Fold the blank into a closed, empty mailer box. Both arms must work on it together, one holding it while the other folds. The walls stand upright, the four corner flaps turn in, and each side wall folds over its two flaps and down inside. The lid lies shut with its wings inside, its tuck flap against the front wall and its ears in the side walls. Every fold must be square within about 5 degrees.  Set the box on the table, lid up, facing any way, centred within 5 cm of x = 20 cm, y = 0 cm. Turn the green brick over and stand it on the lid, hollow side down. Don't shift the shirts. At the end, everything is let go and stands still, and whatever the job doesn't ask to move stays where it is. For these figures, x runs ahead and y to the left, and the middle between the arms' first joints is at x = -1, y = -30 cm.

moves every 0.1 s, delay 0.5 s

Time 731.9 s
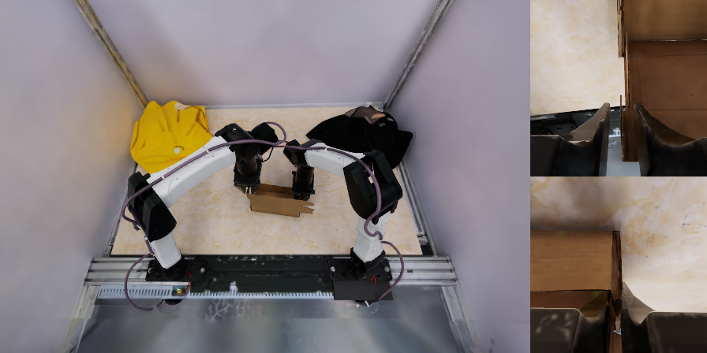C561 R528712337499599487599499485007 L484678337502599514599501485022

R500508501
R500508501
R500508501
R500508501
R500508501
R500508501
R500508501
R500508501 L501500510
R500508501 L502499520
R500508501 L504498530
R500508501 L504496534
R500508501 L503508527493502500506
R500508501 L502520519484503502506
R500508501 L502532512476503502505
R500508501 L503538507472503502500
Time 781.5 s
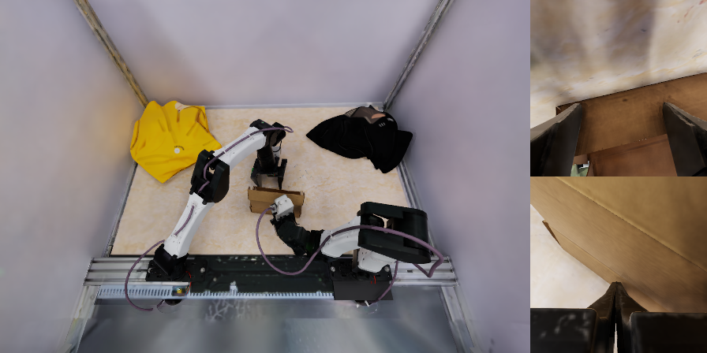C561 R503707328455535582587499549000 L502712356517595472596478486075

L500503499
L500503499
L499503499
L499503500
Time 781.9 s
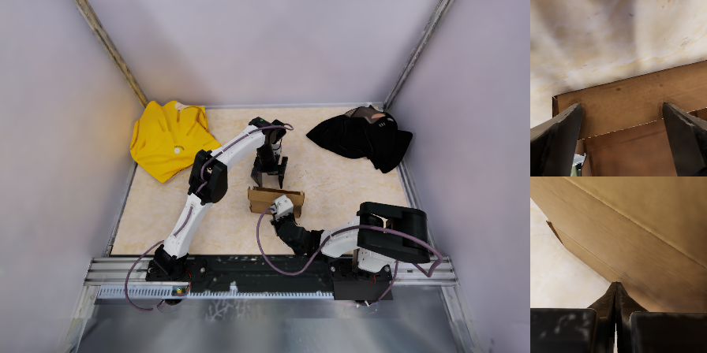C561 R502707327453535581587500550000 L502709356519595474596476486075

L499503500
L499503500
L499503500
L499503500
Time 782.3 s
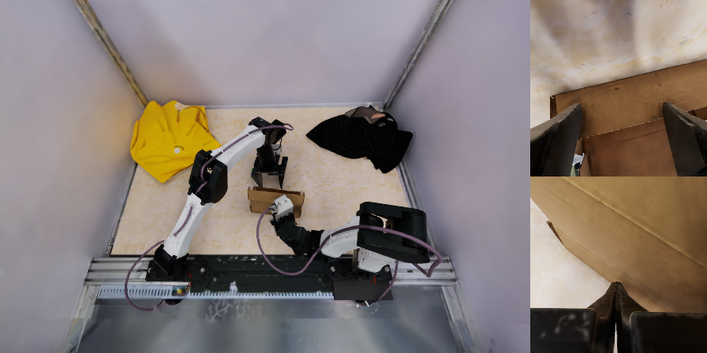C561 R502707327453535581587500550000 L503709355520594474596476486075

L499502500
L499503500
L499502500
L500502500
L500502500
L500502500
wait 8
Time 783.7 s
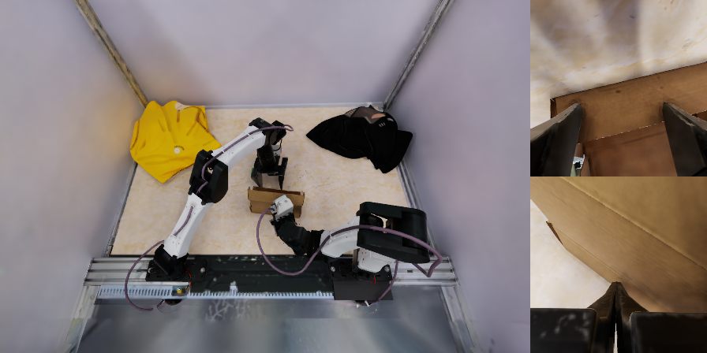C561 R502707327453535581587500550000 L502709355519594473596476486075

R499495495500499500500 L500491503500500500484
R497491490500497500500 L501482507500500500484
R496481487497499499500 L501477506502507499470
R494472485495502498500 L498476501503513498481
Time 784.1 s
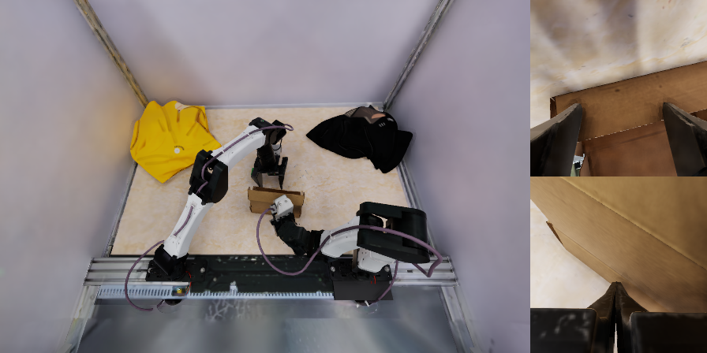C561 R502707327453535581587500550000 L503709355519594473596476486075

R493466486493505497500 L493479493503519499487
R493465487492507496500 L490480492504522499500
R500476490492507493500 L491488491509535497500
R505483492492507491500 L491494490513548495500
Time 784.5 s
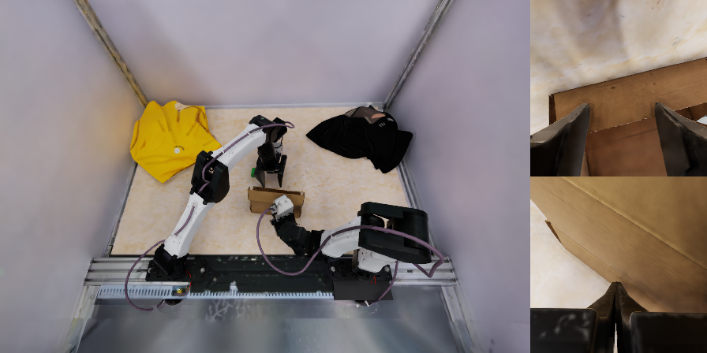C561 R503706327453535581586499550000 L504706358521595475596475486058

R506484495492506492500 L491496491518558492500
R504480496493506494500 L492495493521564488500
R501475496493505496500 L496487502526566483500
R501473497494506497500 L502482512530567477500
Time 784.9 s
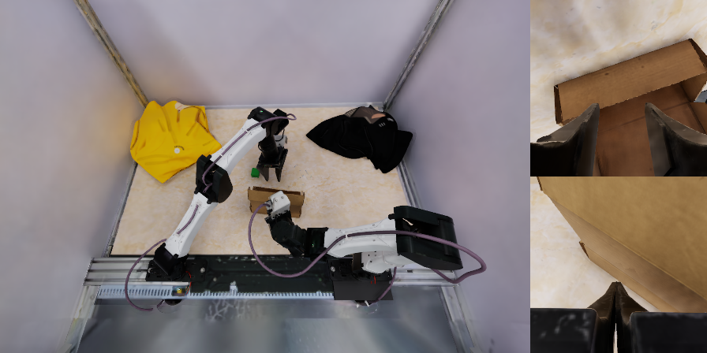C561 R498694324454537581588503548000 L505699359523595477591471471042

R502480497495504498500 L505484515531567476500
R504488497497503498500 L506489514530567477500
R506496497498502498500 L508492516524550483500
R504496497 L509492517518532488500
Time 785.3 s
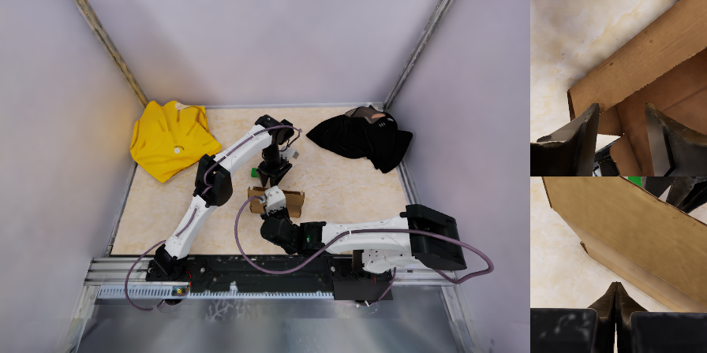C561 R498690323462546580590500544000 L501703351514595472565470430042

R501493498 L510491517513517492500
R499492498 L505492512510509495500
R498491499 L503492509508505496500
R498491499 L502492507507503497500
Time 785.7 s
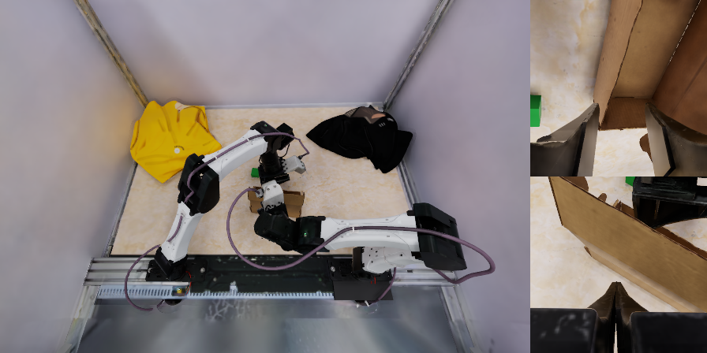C561 R498685323465550579591499541000 L499700349519596479507478403042

R499494499 L502491505505502497500
R500496499 L502491503504501498500
R499498500 L501494502
hold
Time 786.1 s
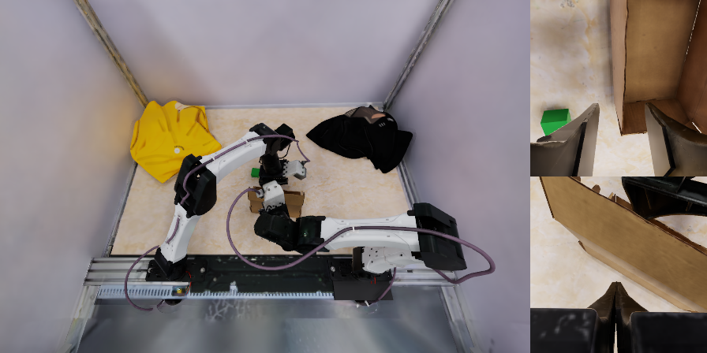C561 R499686323467552579592498540000 L501701352522596483487486402042

L499502498
L499503498
L499503498
L500502499
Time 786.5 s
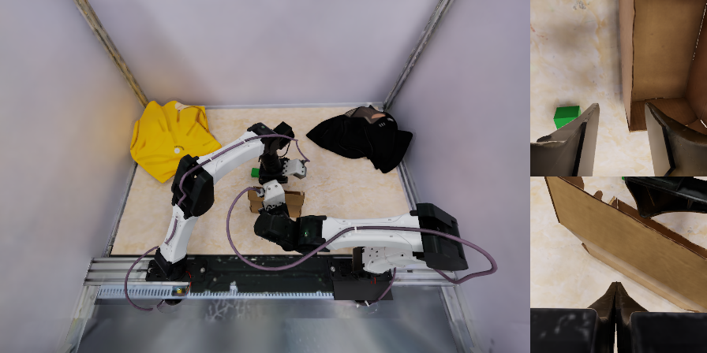C561 R499684322466551579592499539000 L502698354524596488484491402042

hold
hold
hold
hold
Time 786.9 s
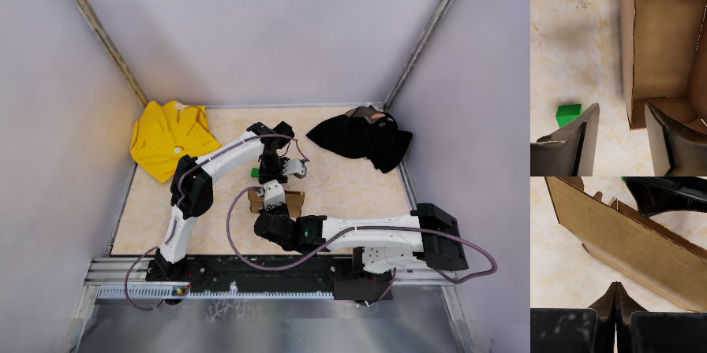C561 R499684322466551579592499539000 L502698354524596488484492402042

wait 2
L498511496499499500490
L496522492499498500490
L496526492499498500492
L500519497
L507510505504498495500
L508508507504498495500
L506510505503499496500
L505511505503499497500
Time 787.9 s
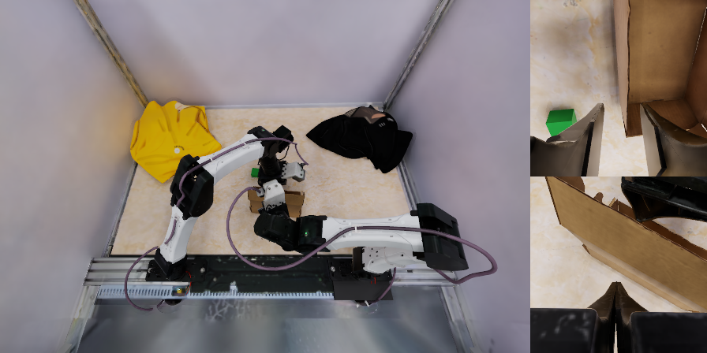C561 R498684322466551579592500539000 L499704351522597485485488402033

L505508505502499497481
L504504504502499498481
L504501504501499498486
L502501504
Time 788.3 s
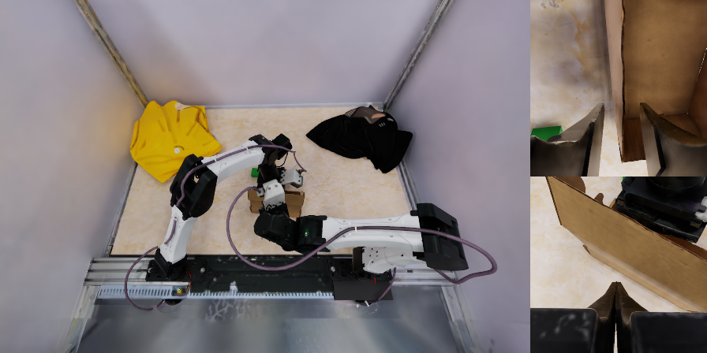C561 R498684322466551579592500539000 L499710350522597485485488402033

L501501503501499499486
L501501503501499499486
L501500503500499499492
L501501502
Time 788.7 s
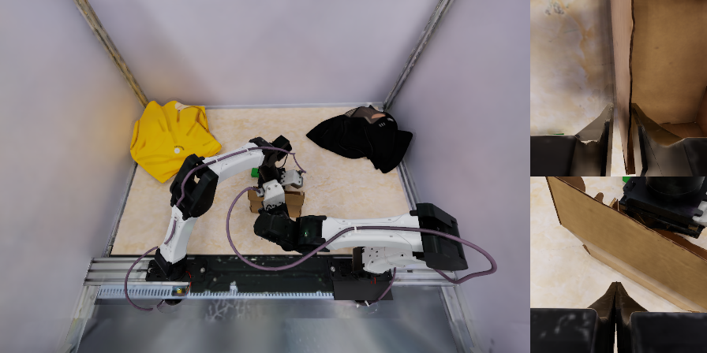C561 R498684322466551579592500539000 L500712351523596487485490402015

hold
hold
L501500500500499499525
L502500500500500499525
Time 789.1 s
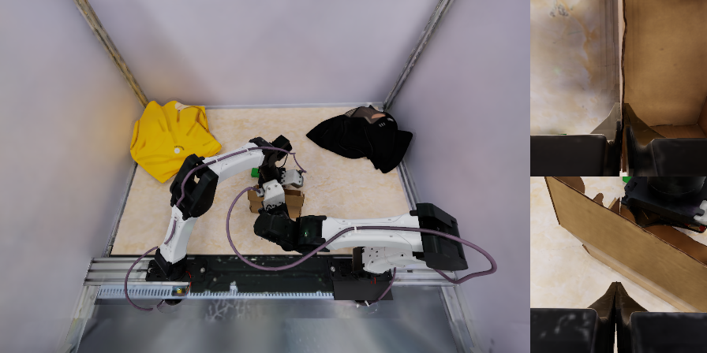C561 R498684322466551579592500539000 L500712352524596488485491402002

L501501500500500500522
hold
hold
hold
hold
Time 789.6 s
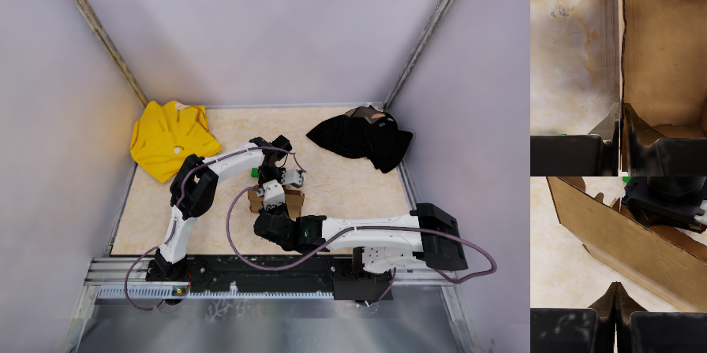C561 R498684322466551579592500539000 L500712352524596488485491401014

L500489500
L500478501
L500467502
L500461501
L497471498
L495483495
L493492493497500502500
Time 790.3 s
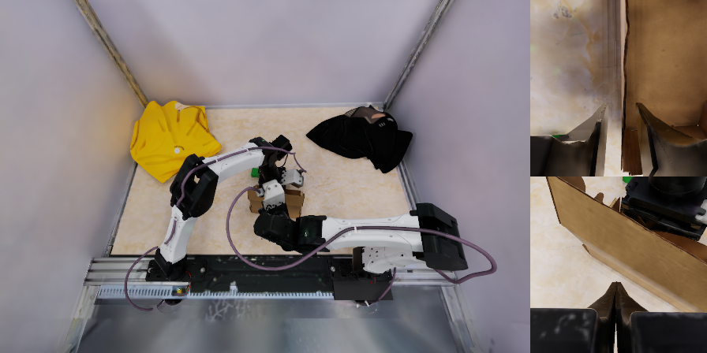C561 R498684322466551579592500539000 L501711352525596488485492401025

L494494494
L496494496
L498494497
L499494498
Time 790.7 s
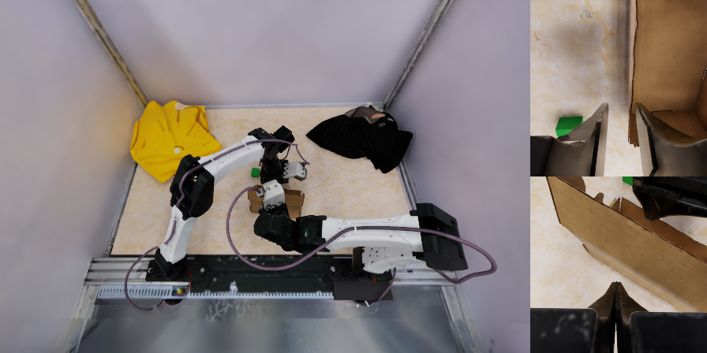C561 R498684322466551579592500539000 L503703354526596490485494401025

L500494499
L501494500
L501495501
L501496501
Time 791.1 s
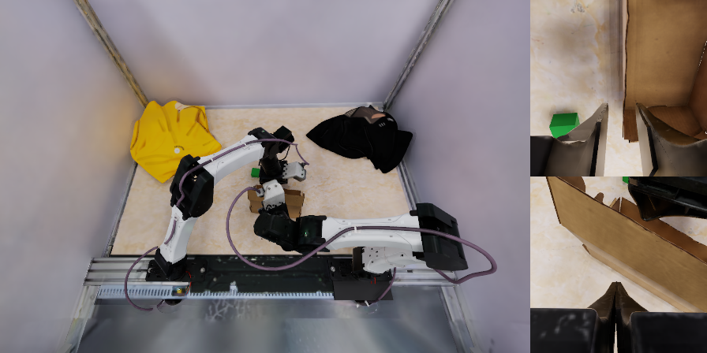C561 R498684322466551579592500539000 L501702353524596488485492401025

L501496501
L501496502
L501497502
L501498502
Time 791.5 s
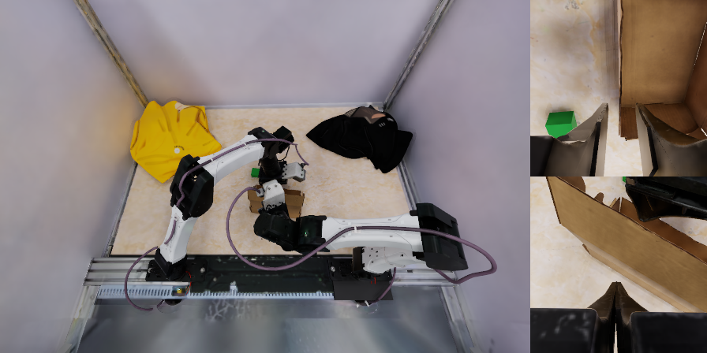C561 R498684322466551579592500539000 L501702352524596487485490402025

hold
hold
hold
L501498504497492501500
L502496508494484502500
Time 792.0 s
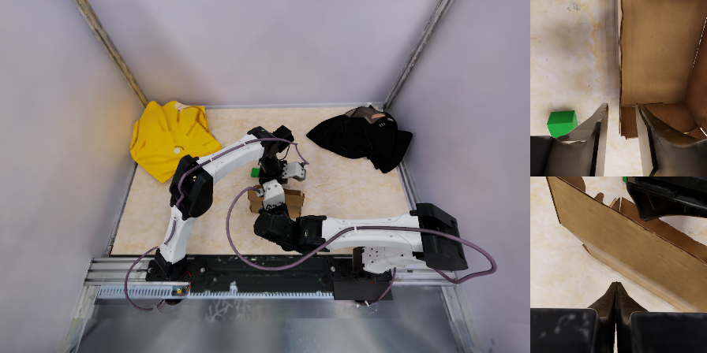C561 R498684322466551579592500539000 L501701352524596487485491402025

L503495512490477503500
L500505511486472505500
L496520505480467509514
L493527498476464510514
L495526496475461510511
L497523495476460509500
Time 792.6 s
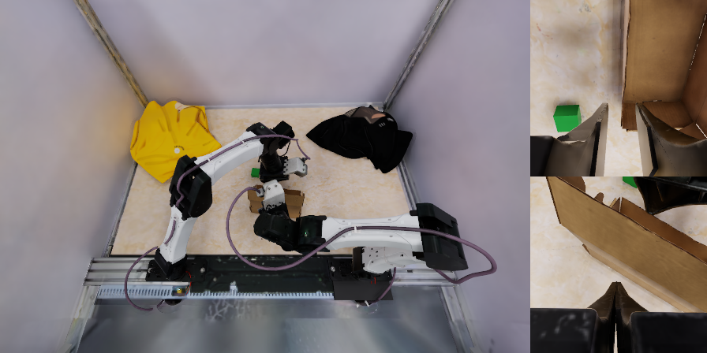C561 R498684322466551579592500539000 L503696354528596490491492401025

L498521497476459509500
L499521497476458509500
L500521498476458509500
L500522497475458509500
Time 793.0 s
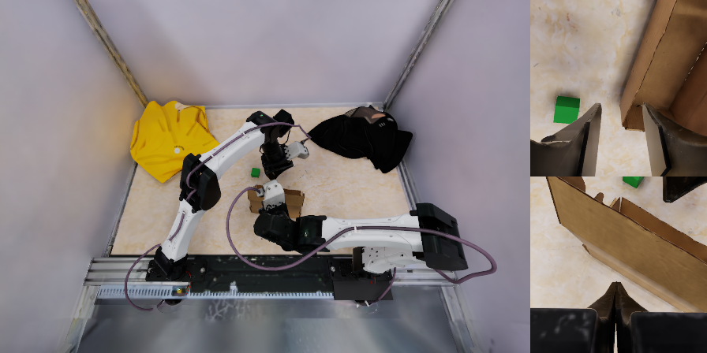C561 R498684322466551579592500539000 L505695359530595488520481404039

L501524496476459509500
L501526494477460510500
L502529494477461511500
L503532493477461512500
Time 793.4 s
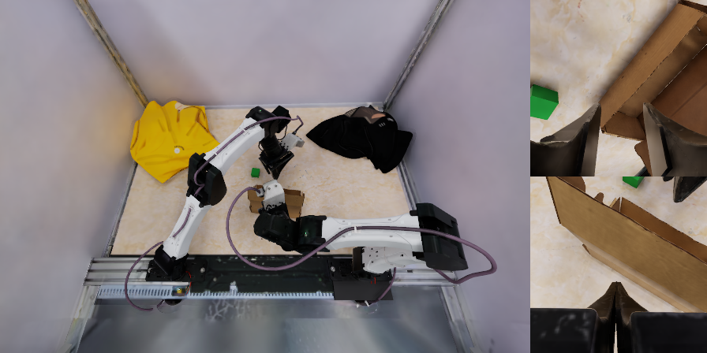C561 R498684322466551579592500539000 L505696361532593484554468422039

L504533495482472510500
L503537494485482508500
L503538494489491507500
L502540493490496506500
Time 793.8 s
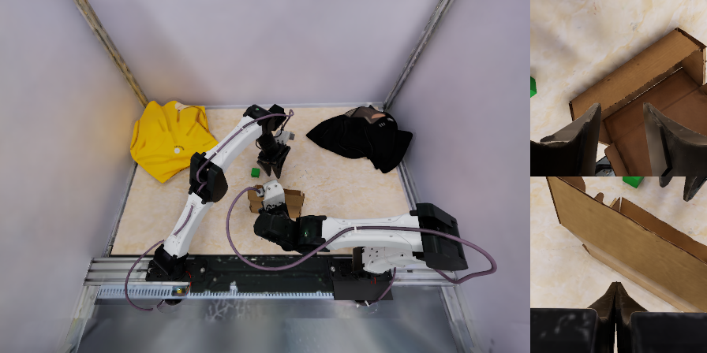C561 R498684322466551579592500539000 L506697361534592480579461454039

L500537494491498506500
L500531494493499505500
L500524496495500504500
L501519497496500503500
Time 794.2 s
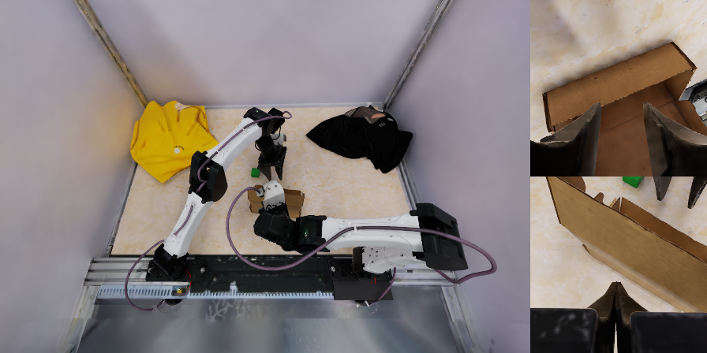C561 R498684322466551579592500539000 L507699360533591476590462480039

L501518497497500503500
L500520495496500503500
L498520494495500504500
L497516495496499503500
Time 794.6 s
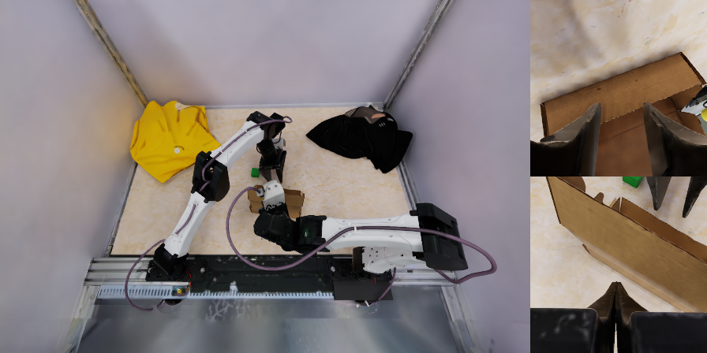C561 R498684322466551579592500539000 L507705359532591472592463484039

L498510497498500502500
L499503499
L501497502
L501496503
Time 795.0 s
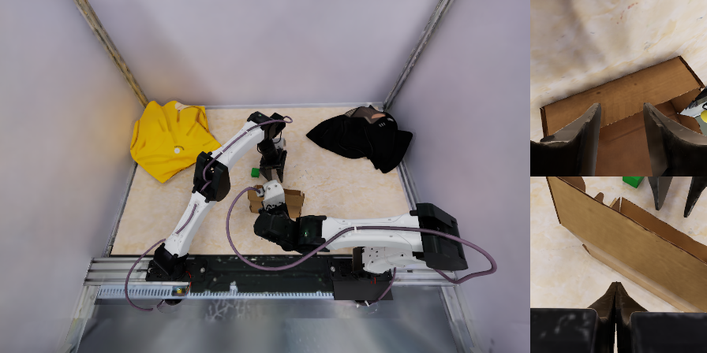C561 R498684322466551579592500539000 L507706360532591472592463484039

L501497502
L501497502
L501497502
L500497501
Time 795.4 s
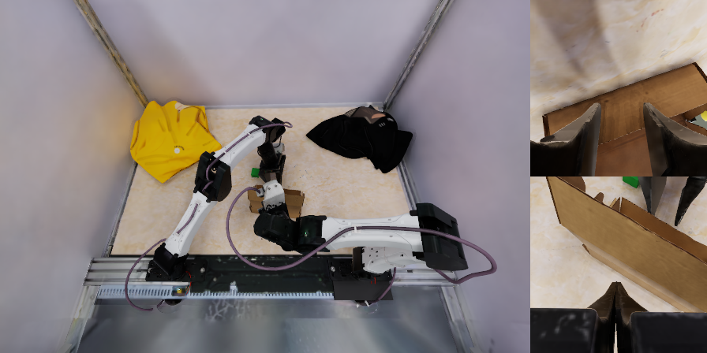C561 R498684322466551579592500539000 L506710358529590468593466486039

L500497501
L500497501
L500497501
L500497501
L500497500
L500497501
L500497501
L500497501
L500497501
R508499503 L500500496500500500500
R515498505 L500502492
R522497508 L499505487499500501500
R527498509 L501506486499500502500
R523502514 L503504491
R515505516 L503504495
R509509518498496497500 L501503497
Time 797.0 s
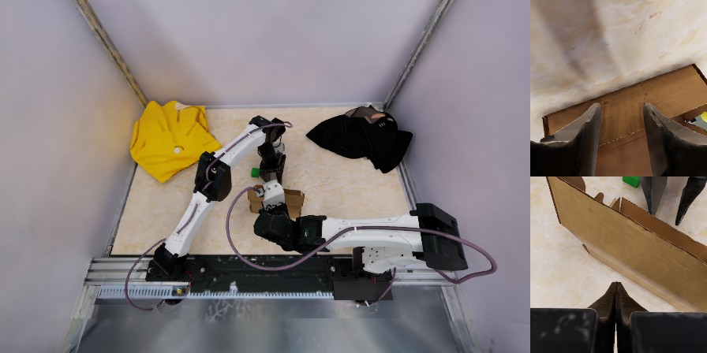C561 R498684323466551579592500540000 L506710358529590469593466486039

R506510519498493498500 L499501498
R505511517497490498500 L499501497
R503511515497488499500 L499501497
R500508511497486500500 L496495514509496499500
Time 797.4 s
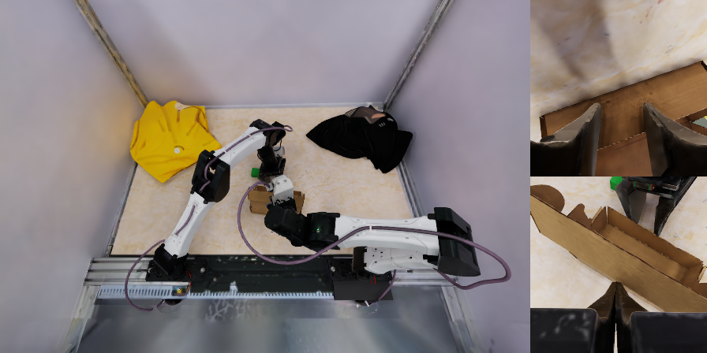C561 R504681326466549580592501539000 L506711355528590468593466486039

R499507509497485500500 L494489532518493496500
R498507507497484500500 L492482548525490493500
R498507507497484500500 L495477562531489491500
R498509507497481500500 L493474555524490491490
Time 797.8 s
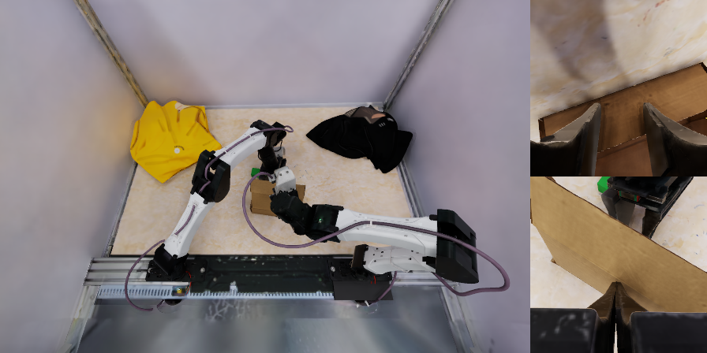C561 R507683333466552578591499541000 L507712355528590468593466486039

R499511506496478499500 L491475540515493492490
R500514504496477498500 L493480522506496495492
R501516501495477498500 L494484511501499497500
R501516497496479498500 L496484507499500498500
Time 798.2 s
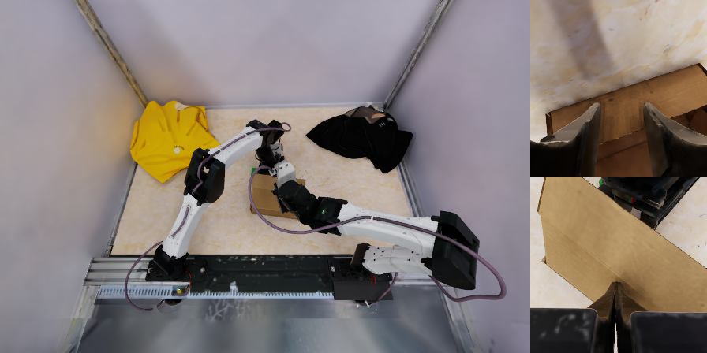C561 R508685337459555572587498550000 L505708359531593480593466485039

R501515495497482499500 L496481505498501499500
R500512493498486500500 L495488504497501499500
R499510493498490500500 L494498501496501500500
R498508495499494501500 L494509499495501501500
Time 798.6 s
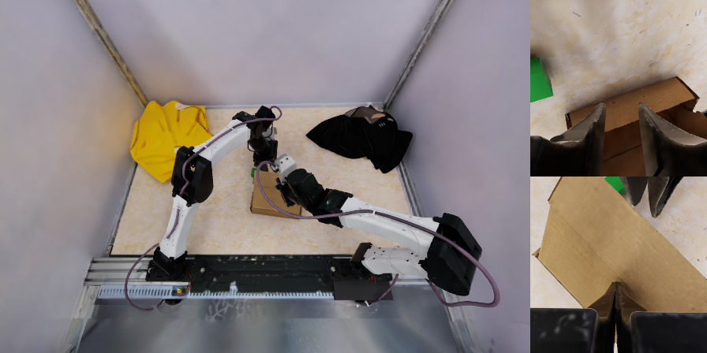C561 R509686341450559564578499562000 L503701369538592497591462486030

R499506496499496501500 L495512500495501501500
R500506497499497501500 L496512502496501500500
R500506497499497501500 L497511503497501500500
R500505498 L498511503497501499500
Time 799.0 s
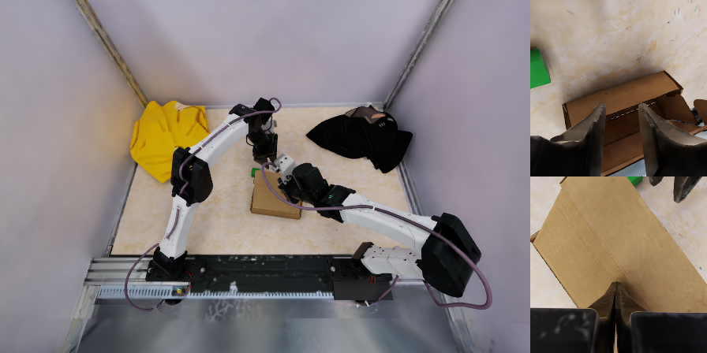C561 R510689341444561555569498572000 L503693371540592500591460486030

R499503499 L499509502
L500505500
hold
L501498500
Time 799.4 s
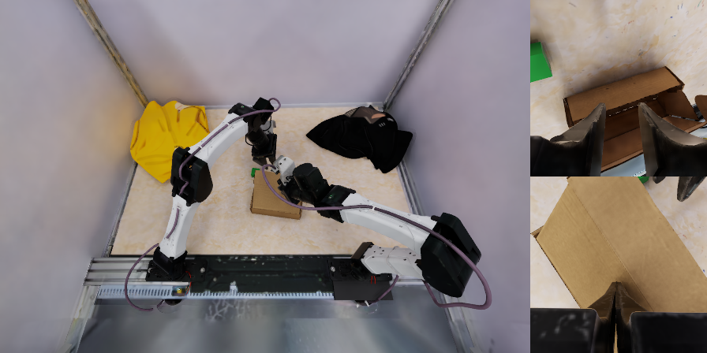C561 R510689341442562554567498574000 L503693370539592498591461487030

L501498501
L501498501
hold
hold
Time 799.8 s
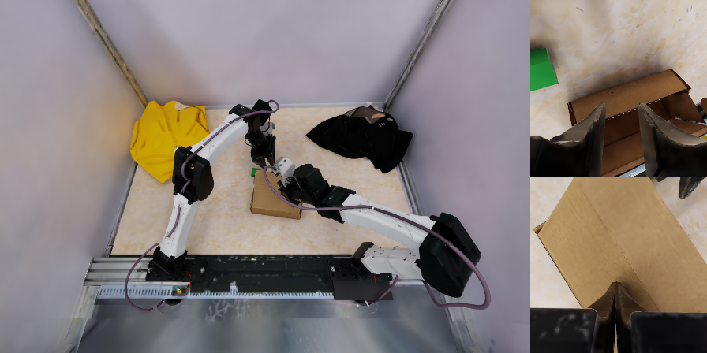C561 R510691340441562552565500576000 L502696370539592495591460487030

hold
hold
R503504502499498499500
R505509504498495499500
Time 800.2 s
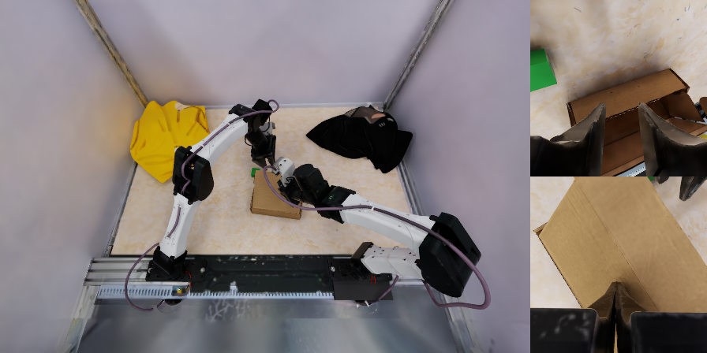C561 R510691340440561552565500576000 L502696370540592495591460487030

R508512503498493498500
R508512501498490498500
R506510498499489498500
R504508498499488499500
R504509496499488498500
R505509496498488498500
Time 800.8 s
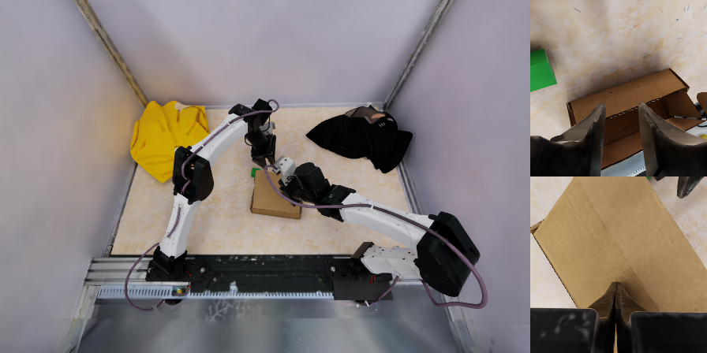C561 R511692341441562551565500576000 L502696370540592495591460487030

R504508495498489498500
R504508494498490498500
R503510492498491498500
R503511492497491498500
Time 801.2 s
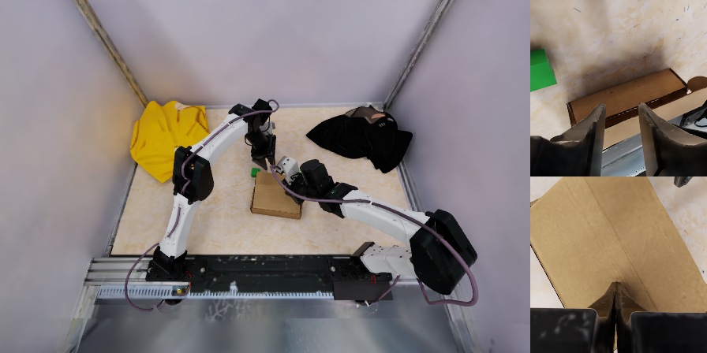C561 R514695343439564546560500580000 L502696370540592495591460487030

R504514492497491498500
R505514493497492498500
R505514490496493497500
R505513488495495497500
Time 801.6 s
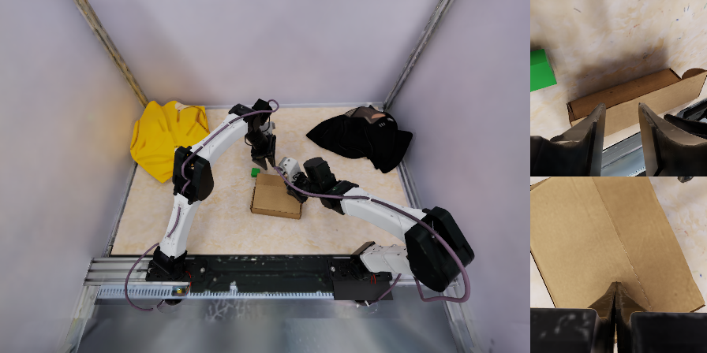C561 R516697343436565541553499585000 L502696370540592495591460487030

R505513486494497497500
R507515484492498496500
R506513484492498496500
R506513484492498496500
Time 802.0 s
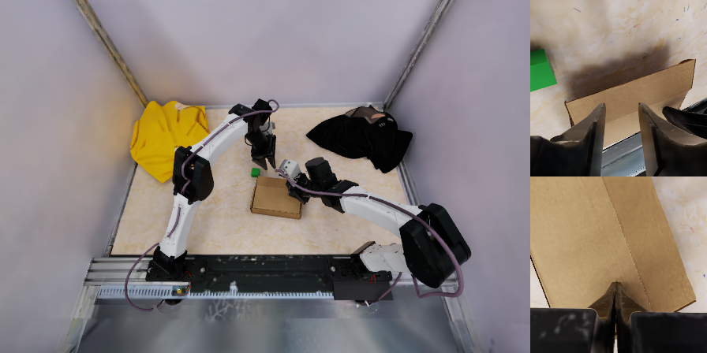C561 R517701343435567537548499588000 L502696370540592495591460487030

R506513484492498496500
R506513485492498496500
R506513484492499496500
R506513485492499496500
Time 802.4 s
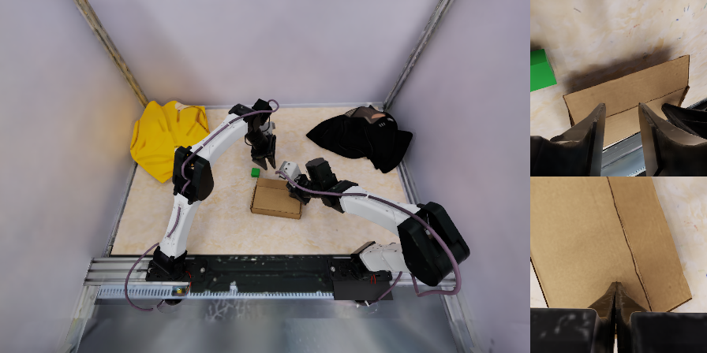C561 R518702343435567535547499588000 L502696370540592495591460487030

R506513485492499496500
R506512486493499497500
R506512486493499497500 L497505491503500503500
R506512486493499497500 L495511483505499506500
R506512487493499496500 L492515476507498508500
R506512487493500496500 L494509477511498508500
R506512487493500496500 L500506491510499504500
R506512487493500496500 L502508503506500502500
R506512487493500496500 L502510509501500501500
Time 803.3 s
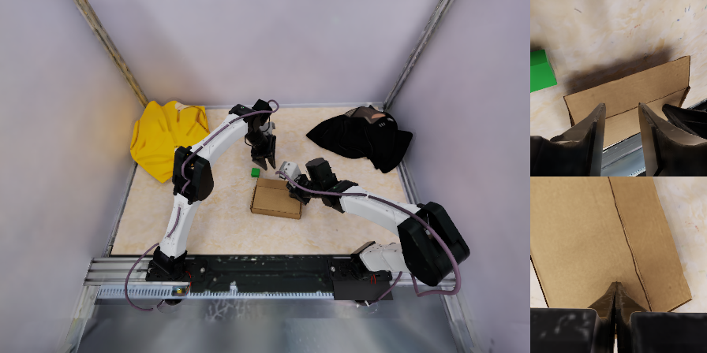C561 R518702342435567535546499589000 L501697369539592495591461487030

R506512487493500496500 L499514506496501502500
R506512487493500496500 L498516504494501502500
R506512487493500496500 L495517499491502503500
R506512487493500496500 L492515494489503503500
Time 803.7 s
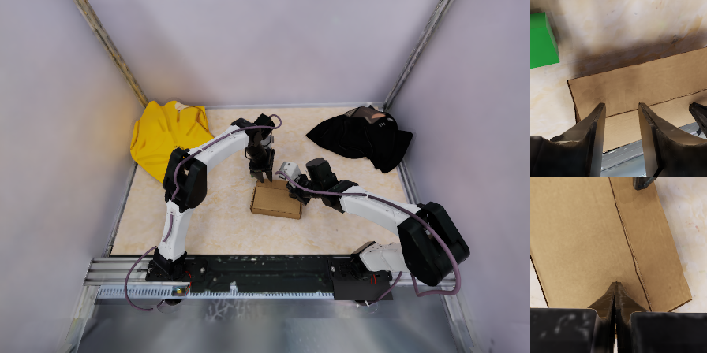C561 R518702342435567534546499589000 L499702360531595497594469485030

R506512487493500496500 L493513492488504502500
R506512487493500496500 L493512489488504502500
R506512487493500496500 L493512487487504502500
R506512487493500496500 L492512485486504502500
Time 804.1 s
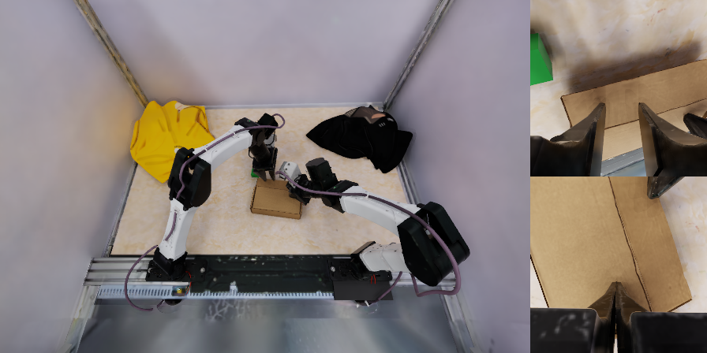C561 R518702342435567534546499589000 L501704362530595496594470485030

R506512487493500496500 L492510484487504502500
R506512487493500496500 L491509483487504502500
R506512487493500496500 L492507486489503501500
R506512487493500496500 L493505488492503501500
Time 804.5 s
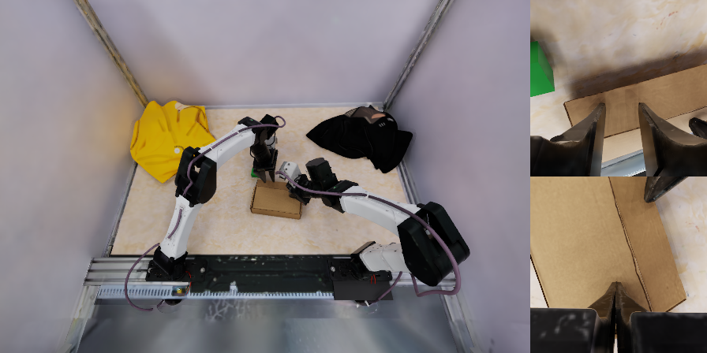C561 R518702342435567534546499589000 L501707362529595490594470485030

R506512487493500496500 L494505488493502500500
R506512487493500496500 L493504487494502500500
R506512487493500496500 L493505485493502501500
R506512487493500496500 L493505486494502501500
